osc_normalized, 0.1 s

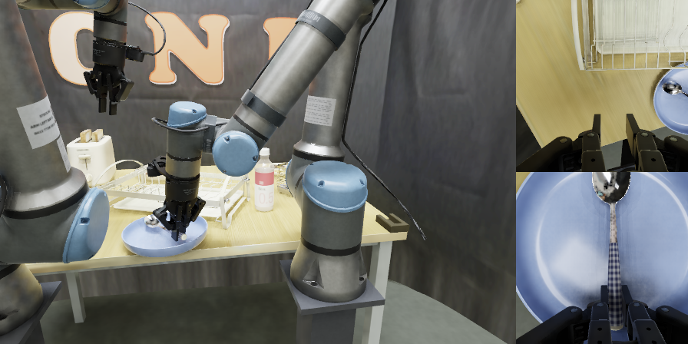R 201 2 35, 18 14 -97, 59 -81 0, 14. L 382 178 323, 7 16 -98, -42 -89 -18, 27. Camera -531 -68 398, 95 -16 -28, -17 -99 0

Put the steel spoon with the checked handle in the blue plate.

[0.000, 0.001, -0.018, 0.000, 0.000, 0.000, 1.00, 0.000, 0.000, 0.000, 0.000, 0.000, 0.000, 0.39]
